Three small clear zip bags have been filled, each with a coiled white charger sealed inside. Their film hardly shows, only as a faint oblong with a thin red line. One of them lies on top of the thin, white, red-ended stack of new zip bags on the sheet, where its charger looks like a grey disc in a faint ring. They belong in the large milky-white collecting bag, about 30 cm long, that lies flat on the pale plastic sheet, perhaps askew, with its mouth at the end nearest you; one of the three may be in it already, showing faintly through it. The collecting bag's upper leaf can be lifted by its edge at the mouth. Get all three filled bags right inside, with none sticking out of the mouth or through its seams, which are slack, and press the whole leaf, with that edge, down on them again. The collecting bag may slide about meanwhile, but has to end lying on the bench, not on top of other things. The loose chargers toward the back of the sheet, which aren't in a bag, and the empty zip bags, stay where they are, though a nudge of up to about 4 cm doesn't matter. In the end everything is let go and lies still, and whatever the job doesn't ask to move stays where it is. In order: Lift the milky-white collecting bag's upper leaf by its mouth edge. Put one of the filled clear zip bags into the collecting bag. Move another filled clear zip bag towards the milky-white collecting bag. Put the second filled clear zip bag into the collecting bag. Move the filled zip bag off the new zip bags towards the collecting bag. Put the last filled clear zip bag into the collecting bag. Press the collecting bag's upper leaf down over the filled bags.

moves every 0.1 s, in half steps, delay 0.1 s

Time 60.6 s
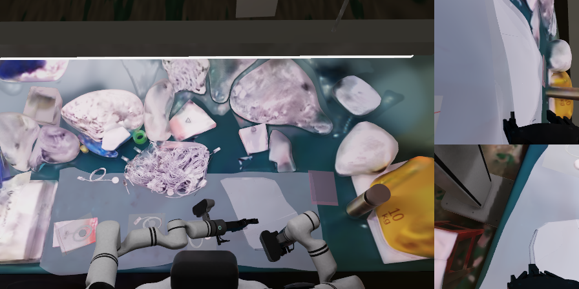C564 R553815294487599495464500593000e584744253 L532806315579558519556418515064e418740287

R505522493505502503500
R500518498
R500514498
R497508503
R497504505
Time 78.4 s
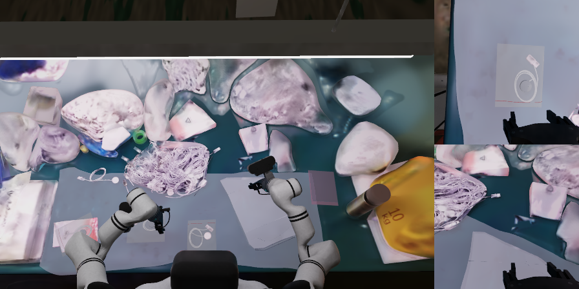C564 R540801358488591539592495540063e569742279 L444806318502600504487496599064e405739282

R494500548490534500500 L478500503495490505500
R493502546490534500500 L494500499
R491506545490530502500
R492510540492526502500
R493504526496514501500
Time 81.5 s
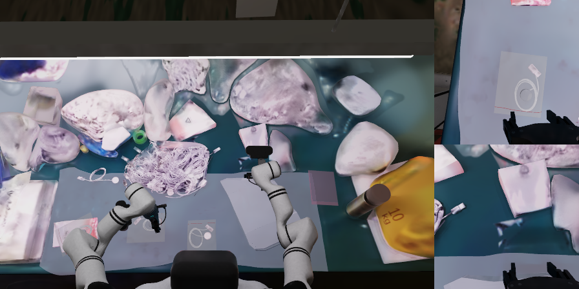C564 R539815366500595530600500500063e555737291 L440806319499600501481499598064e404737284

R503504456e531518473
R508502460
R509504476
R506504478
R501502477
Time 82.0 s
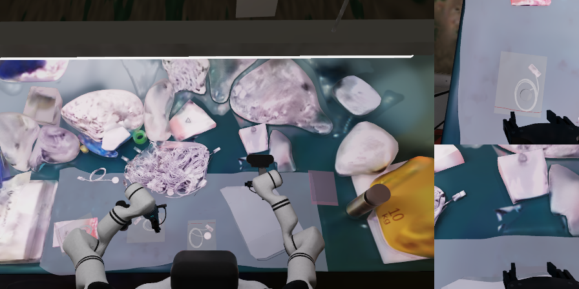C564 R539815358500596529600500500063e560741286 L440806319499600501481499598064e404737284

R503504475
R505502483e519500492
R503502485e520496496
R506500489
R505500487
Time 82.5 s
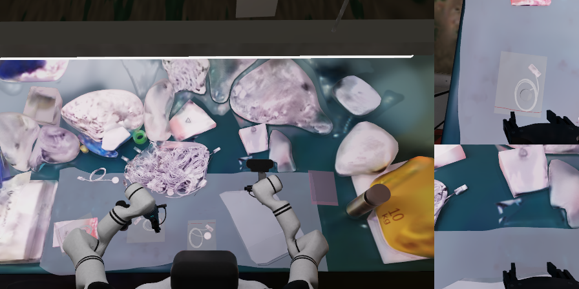C564 R539815353500596529600500500063e563743283 L440806319499600501481499598064e404737284

R505500485
R505502487
R504502491
R503502495
hold
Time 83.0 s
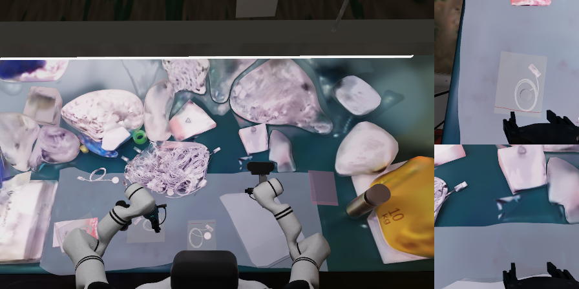C564 R539815351500596529600500500063e564744281 L440806319499600501481499598064e404737284

hold
R501502487
R503502477
R504502469
R503502467
R503504465
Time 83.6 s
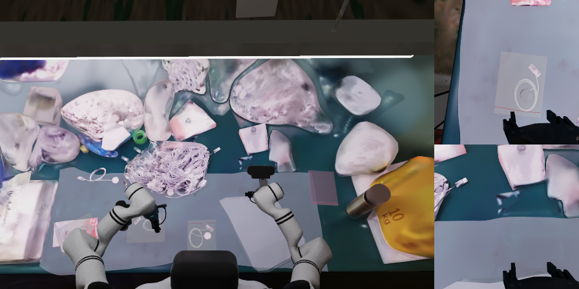C564 R539815346500596529600500500063e566745278 L440806319499600501481499598064e404737284

R502504463e520504479
R503502467e523500483
R506500472
R507498484
R507496492
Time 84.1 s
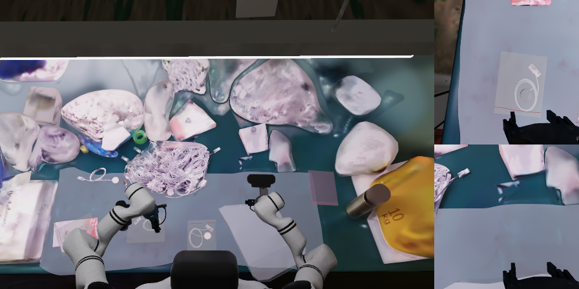C564 R539815339500596529600500500063e569747273 L440806319499600501481499598064e404737284

R504480509502498498500
R504468518502494500500
R502462518506482499500
R506468509507474496500
R506474499509468496500
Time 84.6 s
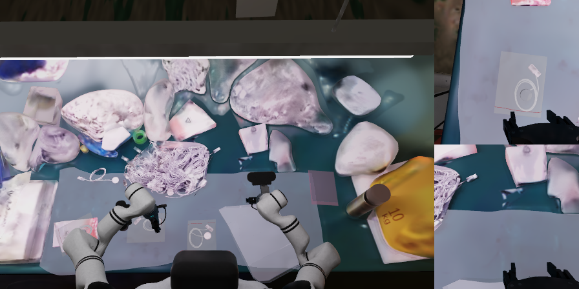C564 R539809341498595531600499510063e572745274 L440806319499600501481499598064e404737284

R507478494509466496500
R507482492509464496500
R507482492509464496500
R509482492509466496500
R509480492509466496500
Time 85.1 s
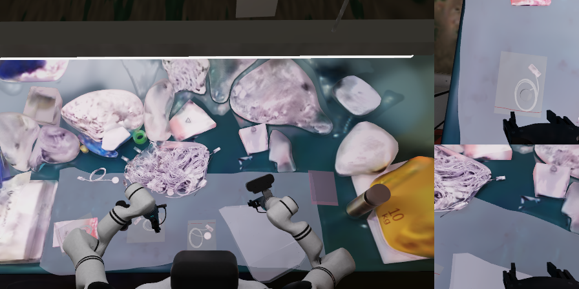C564 R539804339490592538591493541063e581741269 L440806319499600501481499598064e404737284

R507480492509466496500
R507480492509464496500
R508482490511464496500
R510482488511466496500
R512486477513468495500
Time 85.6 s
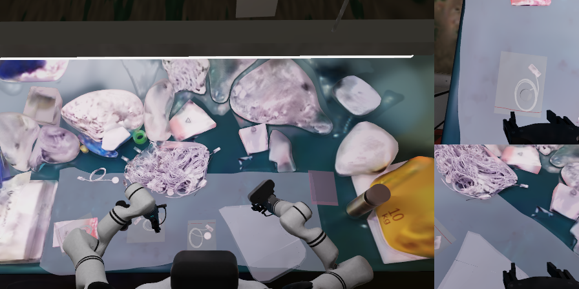C564 R540799337479589541571485568063e590736263 L440806319499600501481499598064e404737284

R514490468517470492500
R516496458521472492500
R517496455523472491500
R520498451520474490500
R521498453520474490500
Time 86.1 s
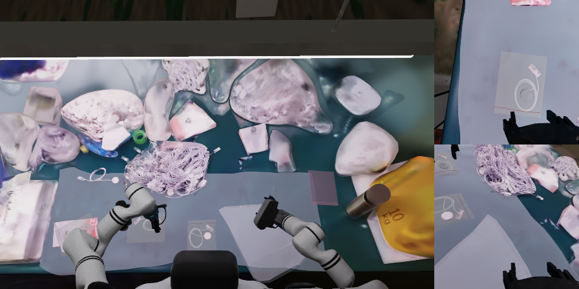C564 R542796328472582549547467582063e597732246 L440806319499600501481499598064e404737284

R519498453521474492500
R519498453521474492500
R518496451520472490500
R518496451522472489500
R518496451521474492500e516424460
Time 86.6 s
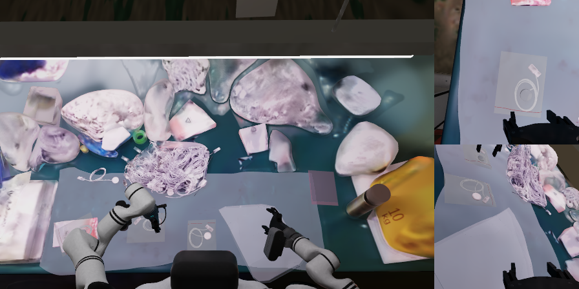C564 R544795317464574557521447582063e601719228 L440806319499600501481499598064e404737284

R521498453521474492500
R521496455520474490500
R523496454522474489500
R521492457522472489500
R520492459522470489500
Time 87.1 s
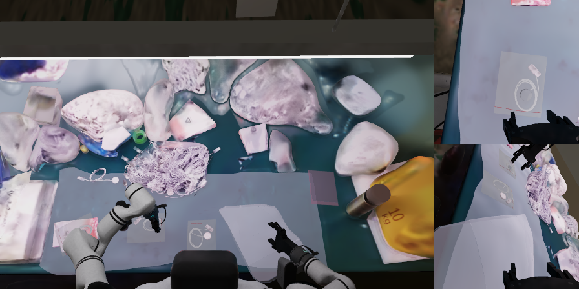C564 R548794304455565561497431572063e606701226 L440806319499600501481499598064e404737284

R516492458521474492500
R513496454517480494500
R510498449512488498500
R510502443506492501500
R510502441507492503500
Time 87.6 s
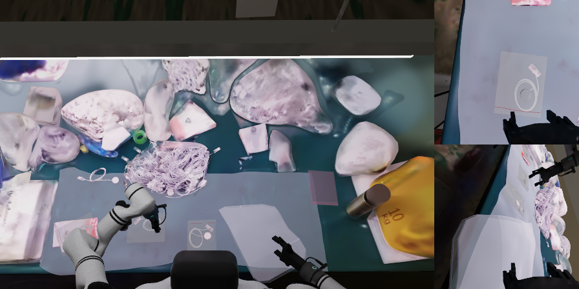C564 R551793292447559561481422559063e607695228 L440806319499600501481499598064e404737284

R508502443507492503500
R506502443507492503500
R506502443507494503500
R506502443507494503500e487514466
R506502441507492503500e487518466
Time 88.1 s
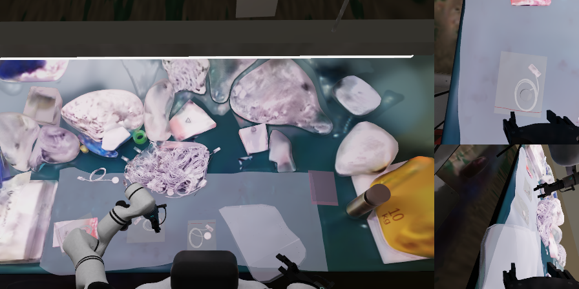C564 R553794277442554561479418553063e606697224 L440806319499600501481499598064e404737284

R507510447507494503500
R505516456505496503500
R500526473
R501532487
R499530496
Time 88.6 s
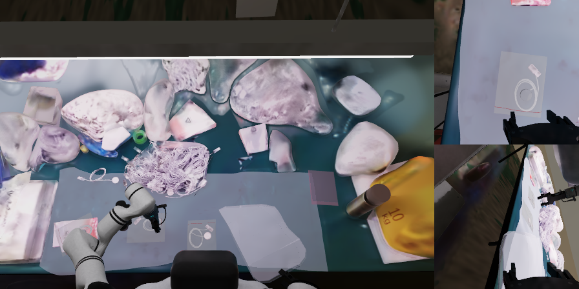C564 R555798266438551560478416549063e603703218 L440806319499600501481499598064e404737284

R498518498
R498514498
R500514498
R500514498
R500514500
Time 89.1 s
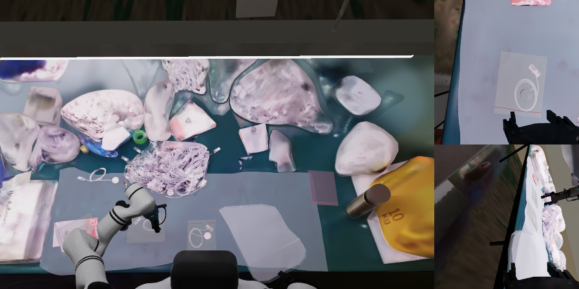C564 R555803266438551560479415549063e602709218 L440806319499600501481499598064e404737284

R500514500
R498512500
R498508498
R500504500
hold
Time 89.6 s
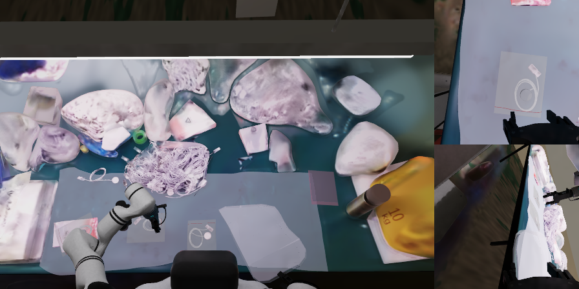C564 R555806265438550560479415549063e601712218 L440806319499600501481499598064e404737284

hold
hold
R497510505502496500500
R494520509502494500500
R489522515
R487522517502496500500
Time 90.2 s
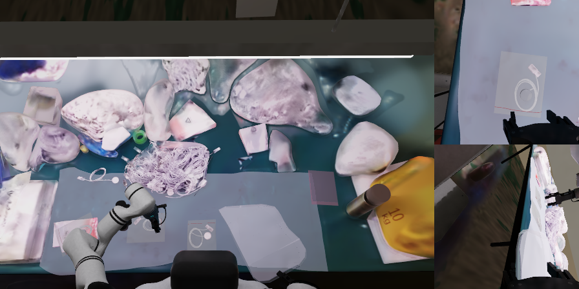C564 R554808267437550559477415548063e601714220 L440806319499600501481499598064e404737284

R489518517
R492512518
R492506518
R492502520
R495496513
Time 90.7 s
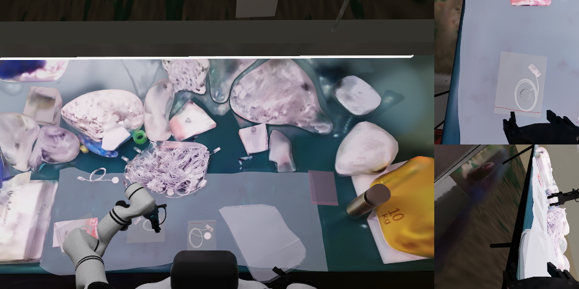C564 R552812270436550558476415547063e600718222 L440806319499600501481499598064e404737284

R499494506
R505486503
R504478501
R506474499
R506476499
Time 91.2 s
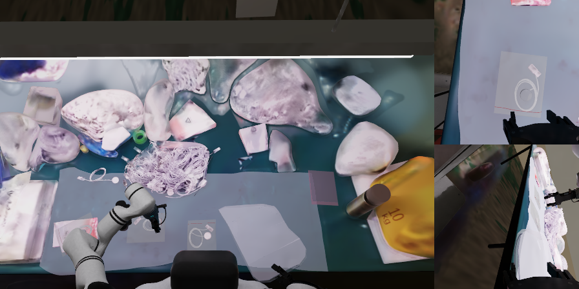C564 R551808272436549559477415547063e601715222 L440806319499600501481499598064e404737284

R506478499
R506478499
R506488499
R504498501
R502500502
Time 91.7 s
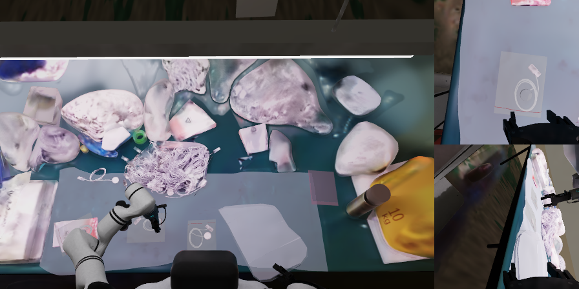C564 R551803272436550559477415547063e603710221 L440806319499600501481499598064e404737284

R502500502
hold
hold
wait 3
R502514498
R503528497498502500500
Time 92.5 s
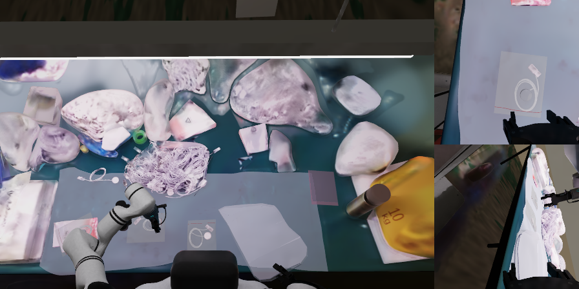C564 R552804272436550559476415547063e603710221 L440806319499600501481499598064e404737284

R499530494
R498526490
R502508481
R505490476
R504466481
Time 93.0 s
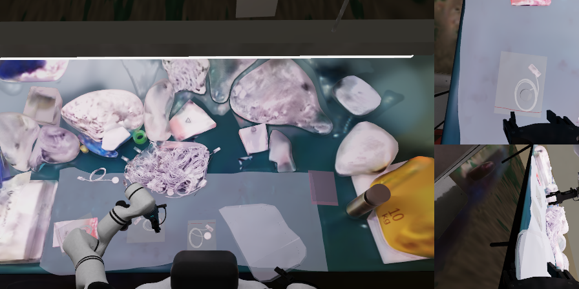C564 R553809269437550559477415547063e601714221 L440806319499600501481499598064e404737284

R502450491
R495450513
R489460527
R483464536
R482468539
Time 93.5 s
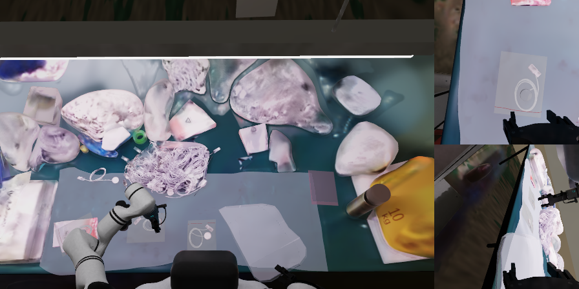C564 R552798271437550559477415548063e604704221 L440806319499600501481499598064e404737284

R480474543
R479476547
R478484550
R474488552
R475496546
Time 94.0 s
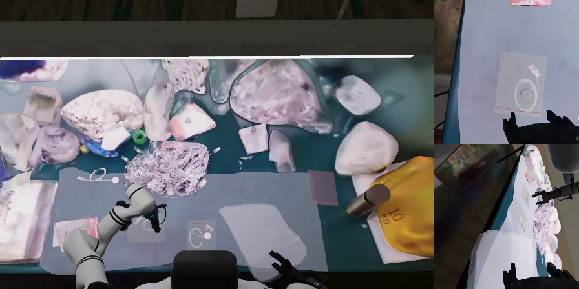C564 R546793283437550559477415548063e606700224 L440806319499600501481499598064e404737284

R478500541
R485514526
R489524517
R495532505
R492528502
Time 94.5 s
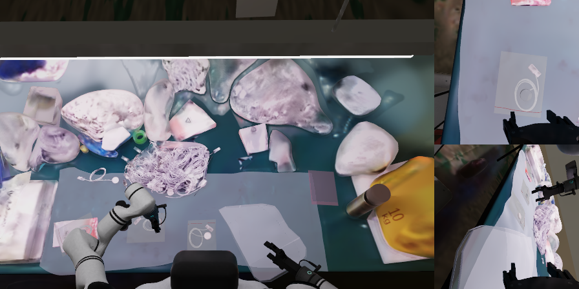C564 R543796290437551559476415548063e606704228 L440806319499600501481499598064e404737284

R494526501
R494524501
R494520501
R492516500
R495500497
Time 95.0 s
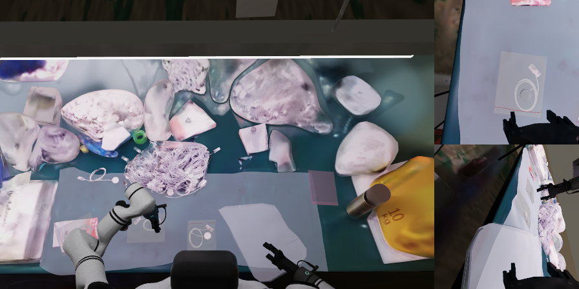C564 R543803290437551559477415548063e605710228 L440806319499600501481499598064e404737284

R497488495
R508480478
R517476464
R522488450
R522498448
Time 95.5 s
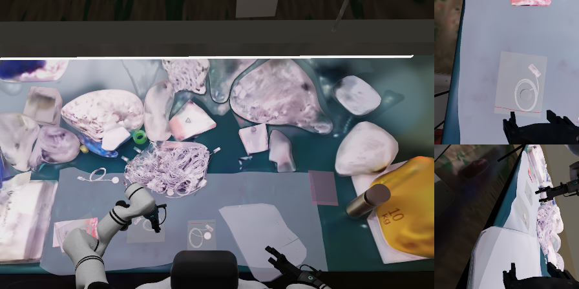C564 R545799285437550559477415547063e605707226 L440806319499600501481499598064e404737284

R523504446
R523500446
R523502446
R519504453
R510502469
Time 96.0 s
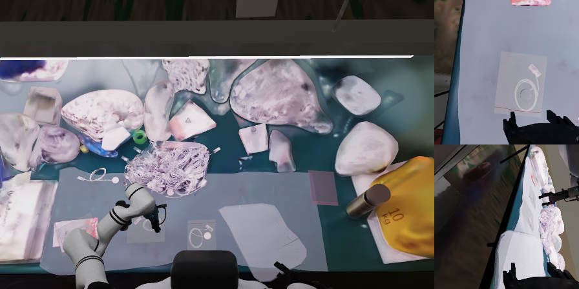C564 R552800272437551559476415548063e604706221 L440806319499600501481499598064e404737284

R504510479
R503516483
R503518483
R500510490
R496508493
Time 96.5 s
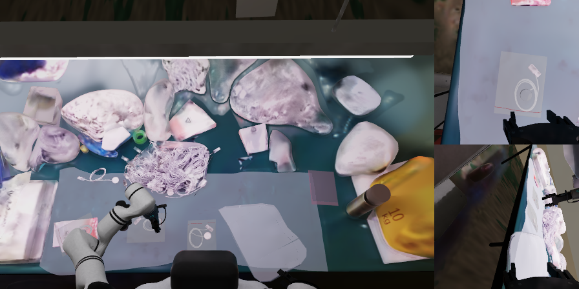C564 R555803267437551559476415548063e602709220 L440806319499600501481499598064e404737284

R497510495
R499512494
R497510497
R497510495
R497510495
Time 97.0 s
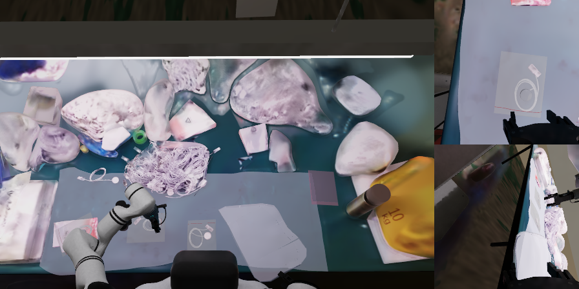C564 R556806265437551559476415548063e601712219 L440806319499600501481499598064e404737284

R496504499
R494500501
R494498501
R494498501
R496498501
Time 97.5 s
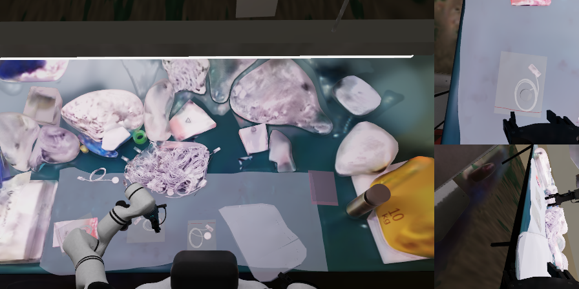C564 R555807265437551559477415548063e601713219 L440806319499600501481499598064e404737284

hold
hold
R493510506
R490518510
R487520517
R488518519
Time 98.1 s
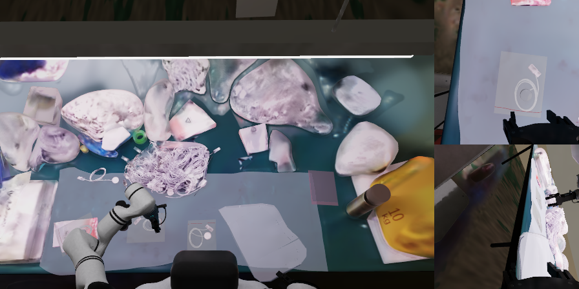C564 R554809266437550559477415548063e601715220 L440806319499600501481499598064e404737284

R490512519
R492508518
R495502515
R496500511
R499498506
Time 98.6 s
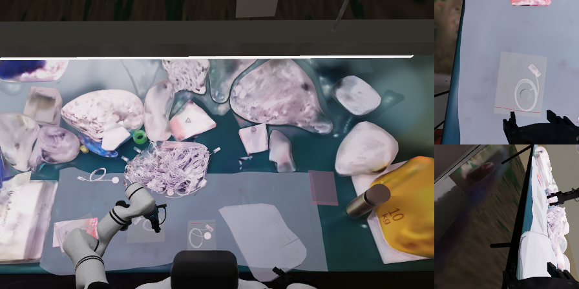C564 R552811270436550559477415548063e600717222 L440806319499600501481499598064e404737284

R501496504
R502488502
R502482502
R504478499
R506478499
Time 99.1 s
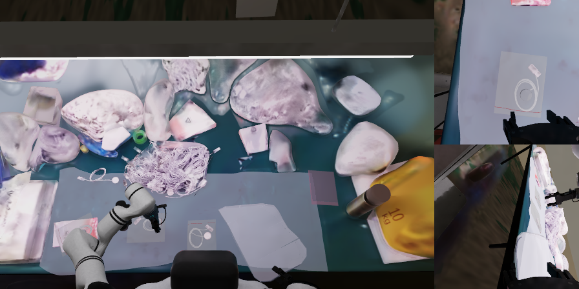C564 R551808270436550559477415547063e601715221 L440806319499600501481499598064e404737284

R506478499
R504478501
R504486501
R504496499
hold
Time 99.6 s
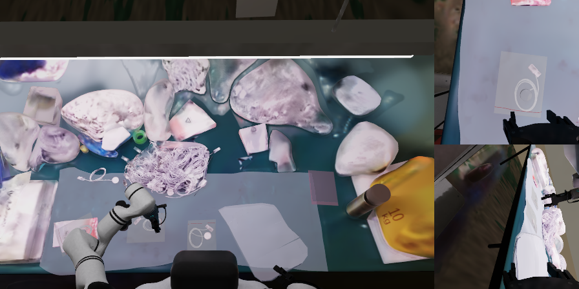C564 R551804270436550559477415548063e603710221 L440806319499600501481499598064e404737284

hold
hold
L516494497497502497460
L531490493497504495460
L543486493498508492460
L547484492498510490479
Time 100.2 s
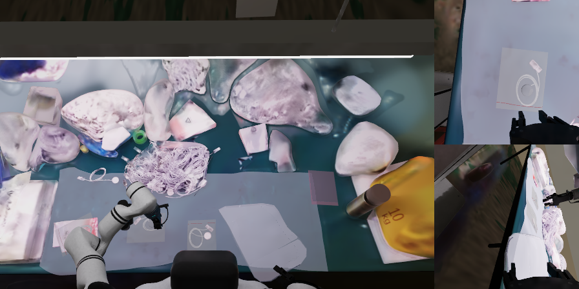C564 R552804270436550559477415548063e603710221 L444804318502600499483501599028e406737285

L551482491498510490491
L555482490498510490500
L559480490498512488500
L559480490498512488500
L557480490496510489500
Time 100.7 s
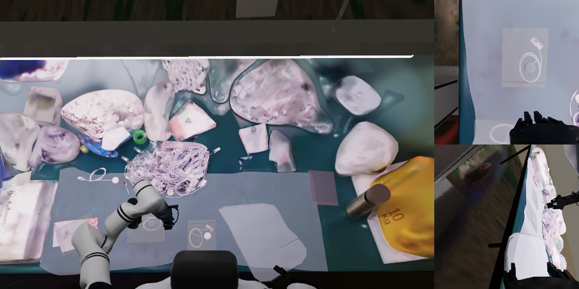C564 R552804270437550559477415548063e603710221 L457800316510599497492504600014e410737288

L557480490496510489500
L557484488498510490500
L556486486498512490500
L558488484498512490500
L558490484498510490500
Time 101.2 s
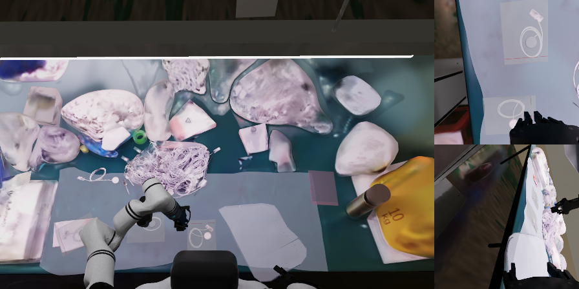C564 R552804270437550559477415548063e603710221 L470796313519598493502507600014e416736291

L559494481496510489500e519494510
L557496482496510489500e518494508
L555498482498508490500
L557500478498510490500
L559500477496510491500
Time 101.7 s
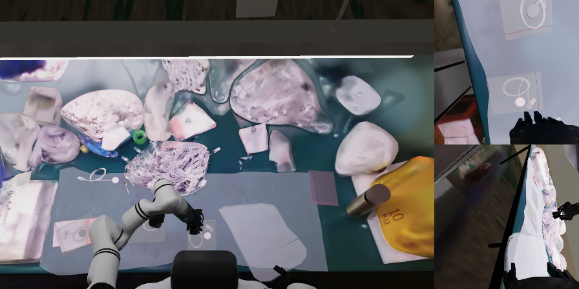C564 R552804270437550559477415548063e603710221 L484795309527596489511508599013e422736292

L557498478496510491500
L559498477498510490500
L557498478498510490500e519488510
L557498478498510490500e517484515
L554498483498510492500
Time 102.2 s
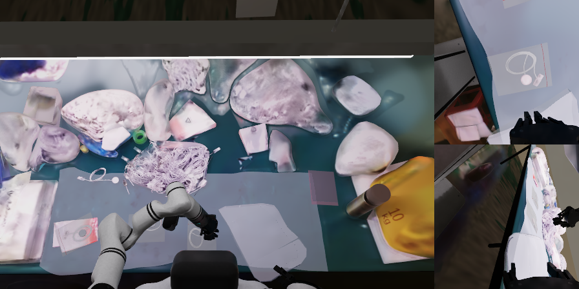C564 R552804270437550559477415548063e603710221 L499794303534593484520510597013e428736293

L555500482496510493500
L559498477496510491500
L559498477498510488500e522488510
L559498477498510488500e521484512
L554500483498508492500
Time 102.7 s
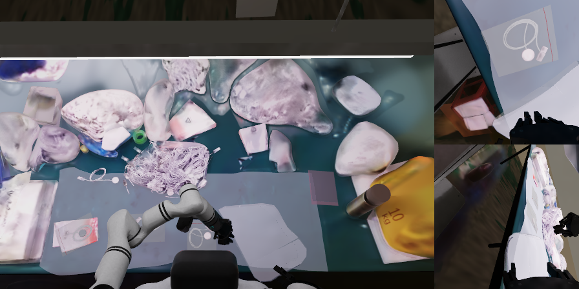C564 R552804270437550559477415548063e603710221 L513794298540589479529510595013e435734295

L554502483499508494500
L555508478497508495500
L554512483497504495500e532484506
L554518483e530480508
L547520488502502498500
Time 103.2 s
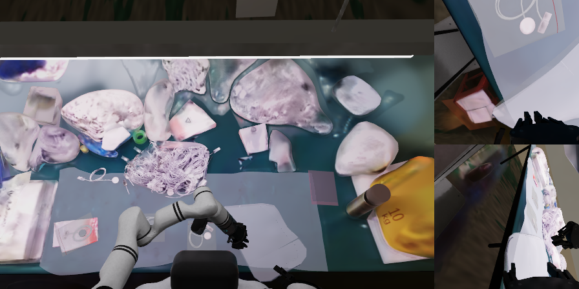C564 R552804270437550559477415548063e603710221 L526797295543587475534510593013e442731296

L531514491
L525514491
L523516493e520482506
L525512493e520478508
L516506501
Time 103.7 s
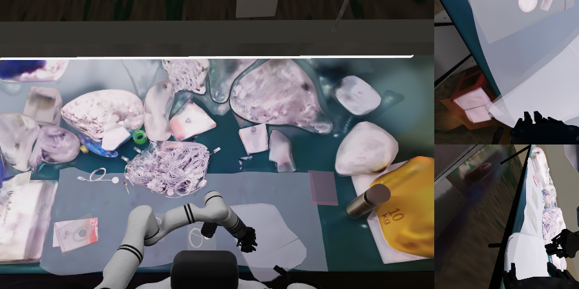C564 R552804270437550559477415548063e603710221 L533801292543587475535509593013e448728296

L512506499
L511508494
L513508493e511482506
L513506495e512480508
L511504502
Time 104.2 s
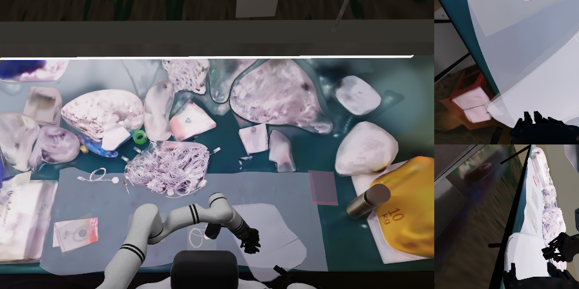C564 R552804270437550559477415548063e603710221 L536803292543587475536509593013e451726296

L509506502
L507504496
L505500495
Le503488505
Le501488506
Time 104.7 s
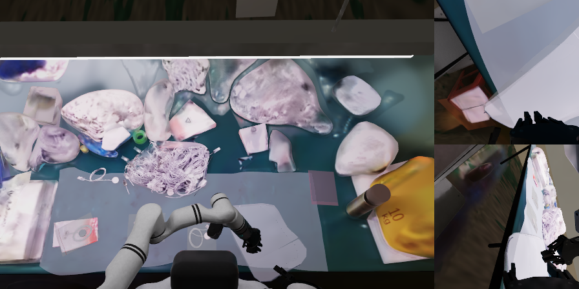C564 R552804270437550559477415548063e603710221 L538804292543587475535509593013e453724296

L503498503
hold
hold
hold
L500506500
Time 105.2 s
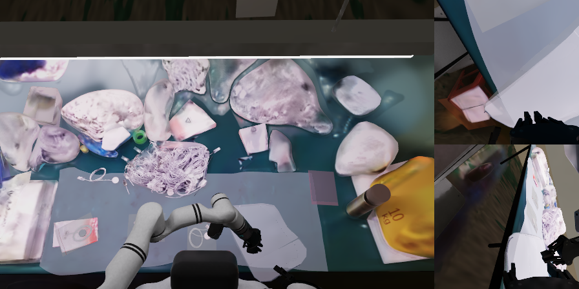C564 R552804270437550559477415548063e603710221 L538804292543587475535509593013e453723297

L500510502
L500512500
L500512498
L500514498
L500514498e505490503
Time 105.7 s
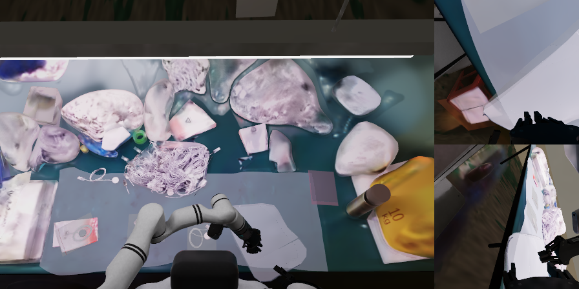C564 R552804270437550559477415548063e603710221 L538806292543587475535509593013e454724296

L500514498e505486505
L501510506
L501510506
L500512500
L502512498
